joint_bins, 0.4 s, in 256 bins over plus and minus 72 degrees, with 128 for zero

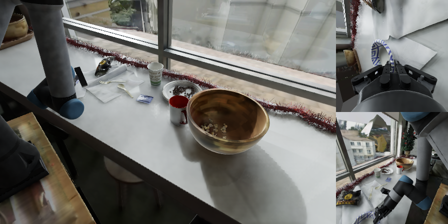R joints -166 -47 147 -211 -48 30, 299 384 35, 10 72 -69, -10 -68 -73, 11. Camera 137 -539 587, 52 53 -67, 73 -68 2

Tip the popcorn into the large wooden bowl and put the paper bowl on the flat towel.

127 126 129 130 128 126 71
